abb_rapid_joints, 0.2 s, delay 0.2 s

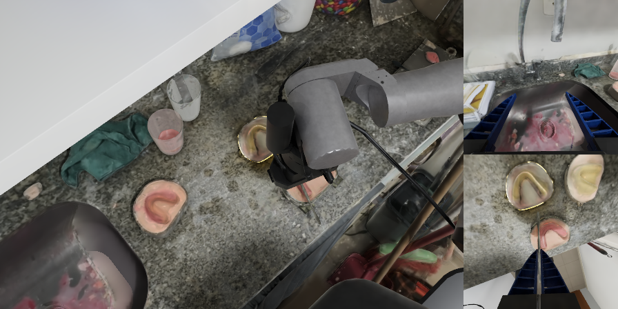R joints -88 -86 62 -124 -104 94 -9, 298 -254 275, 4 -9 -100, -35 -93 7, 5. L joints -4 17 39 -135 -123 -70 -67, 441 323 314, 94 -24 -25, -24 -97 1, 102. Camera 154 42 1093, 30 -26 -92, -66 -75 0
T_ROB_R: MoveAbsJ [-88.0,-86.3,61.7,-123.8,-103.6,93.9,-8.8], vmax, fine, tool0;
T_ROB_R: g_MoveTo 4.5;
T_ROB_L: MoveAbsJ [-3.7,17.3,38.7,-135.1,-123.2,-69.9,-67.5], vmax, fine, tool0;
T_ROB_L: g_MoveTo 102.2;

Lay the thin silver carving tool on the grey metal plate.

T_ROB_R: MoveAbsJ [-79.4,-105.1,63.3,-119.5,-101.4,87.6,-41.5], vmax, fine, tool0;
T_ROB_R: g_MoveTo 0.0;
